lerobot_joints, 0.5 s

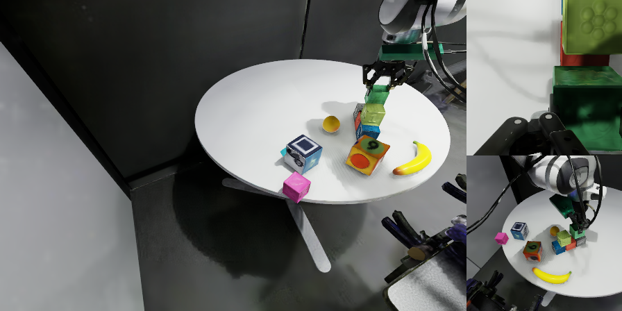R joints -6 41 -10 -104 9 143 21, 613 -181 124, -3 -1 -100, 67 74 -3, 48. Camera 217 516 524, 66 -24 -71, -42 -90 -8
{"j1.pos": -6.1, "j2.pos": 40.9, "j3.pos": -10.4, "j4.pos": -104.3, "j5.pos": 9.0, "j6.pos": 142.6, "j7.pos": 21.1, "grip.pos": 54}

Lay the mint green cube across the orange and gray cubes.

{"j1.pos": -6.8, "j2.pos": 42.9, "j3.pos": -9.2, "j4.pos": -103.7, "j5.pos": 9.8, "j6.pos": 145.8, "j7.pos": 19.7, "grip.pos": 9}
